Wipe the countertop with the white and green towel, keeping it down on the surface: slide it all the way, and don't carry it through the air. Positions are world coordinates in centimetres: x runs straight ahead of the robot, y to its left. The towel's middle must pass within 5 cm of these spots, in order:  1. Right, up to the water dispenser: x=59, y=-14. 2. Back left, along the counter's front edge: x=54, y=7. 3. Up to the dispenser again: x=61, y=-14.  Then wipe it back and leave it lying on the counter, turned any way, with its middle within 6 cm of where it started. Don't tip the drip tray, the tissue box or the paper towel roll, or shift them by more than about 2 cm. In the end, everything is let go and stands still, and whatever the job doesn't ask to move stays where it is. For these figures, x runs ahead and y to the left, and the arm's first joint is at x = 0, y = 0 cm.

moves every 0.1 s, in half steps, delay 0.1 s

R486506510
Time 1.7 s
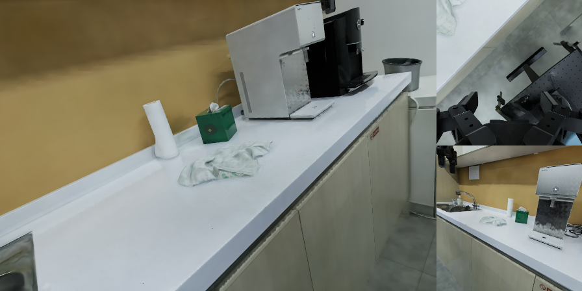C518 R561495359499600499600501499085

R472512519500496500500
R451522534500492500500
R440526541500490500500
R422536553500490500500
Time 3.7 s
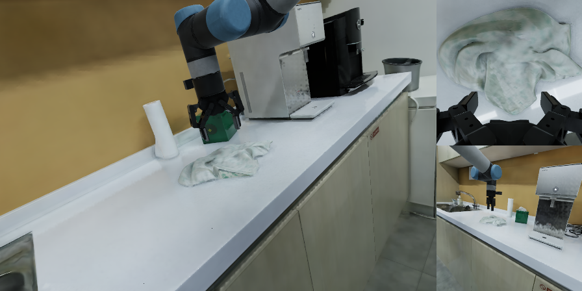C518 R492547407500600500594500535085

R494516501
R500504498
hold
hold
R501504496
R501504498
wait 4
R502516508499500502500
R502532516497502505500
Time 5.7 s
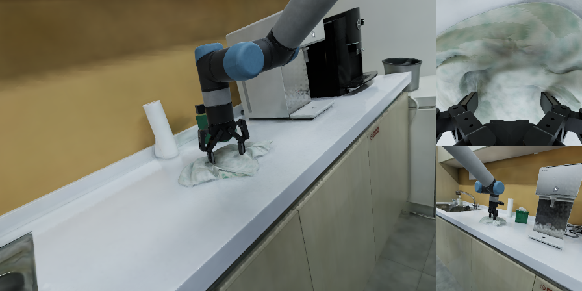C518 R491566412491600497593510536085

R500526502501502494500
R502526501504502489500
R502514500505500485500
R504508499506500484500
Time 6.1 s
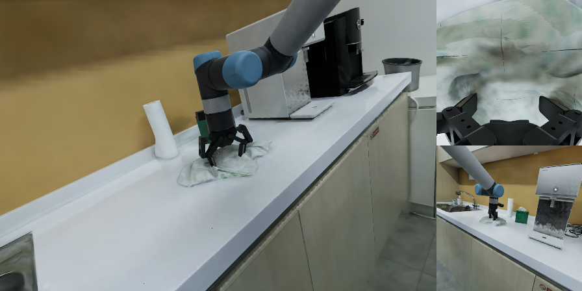C518 R490571412494600497593507536085

R502502500504500491500
hold
hold
hold
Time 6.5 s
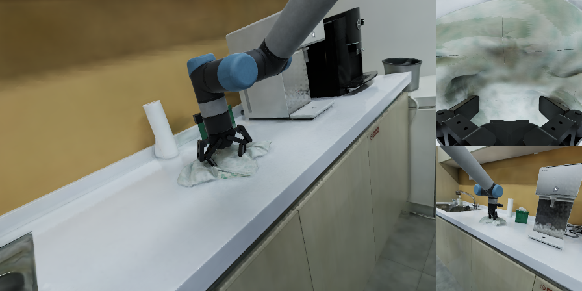C518 R491572412500600500593500536085

hold
R511500504
R522500507
R549500515
R568498519
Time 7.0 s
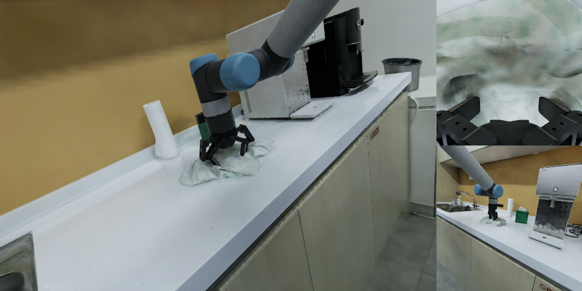C518 R493572413500600500593500536085

R597496526
R610496529
R623496534
R628496535
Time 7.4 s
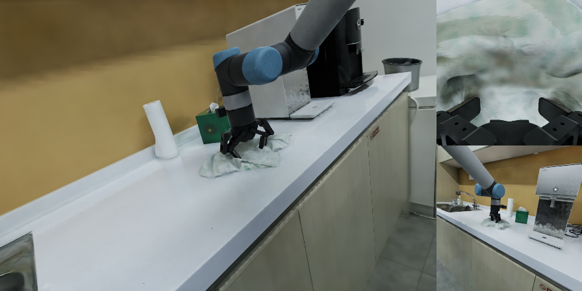C518 R510572417500600500593500536085

R628494535
R623494532
R607494528
R592496525
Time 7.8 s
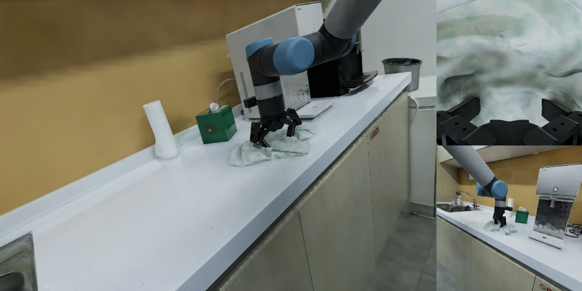C518 R533572423500600500593500536085

R564494518
R544494514
R511494495
R491496481
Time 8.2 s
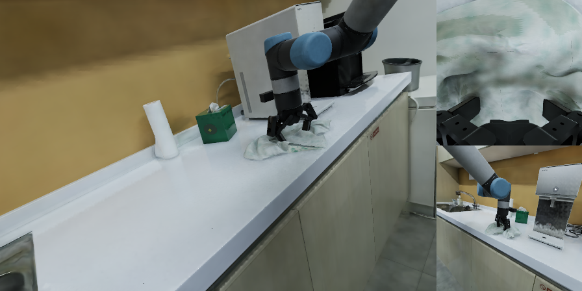C518 R544572426500600500593500536085

R463496447
R448496426
R429496400
R420496389
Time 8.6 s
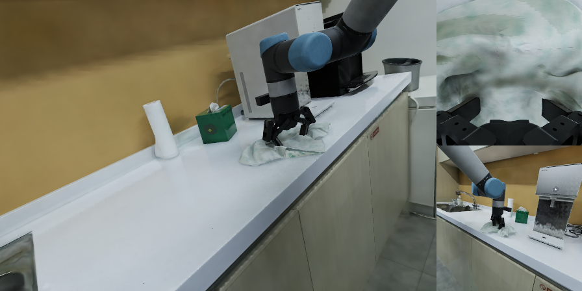C518 R538572416500600500593500536085

R414494379
R412494379
R421496391
R430496404
